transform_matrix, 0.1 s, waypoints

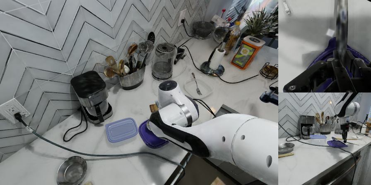R 441 -161 46, -16 -11 -98, -53 85 -1, 17. Camera 245 192 782, 53 -39 -75, -60 -80 0
matrix: -0.834 -0.528 -0.158 0.441 -0.517 0.849 -0.112 -0.161 0.193 -0.012 -0.981 0.046; gripper: 0.017

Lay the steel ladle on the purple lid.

matrix: -0.808 -0.571 -0.143 0.439 -0.562 0.821 -0.100 -0.157 0.175 -0.001 -0.985 0.034; gripper: 0.000
